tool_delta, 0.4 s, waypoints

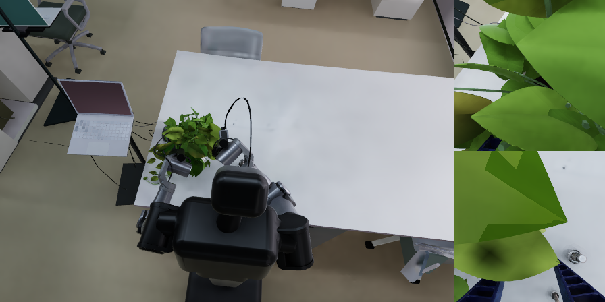R 3 1229 661, -14 83 54, 99 8 14, 60. L -242 1285 707, -14 66 73, 96 -9 27, 14. Camera 1410, 2 88 48, 100 -2 0

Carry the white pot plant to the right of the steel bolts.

R520462530501493499499 L459543462490498509486
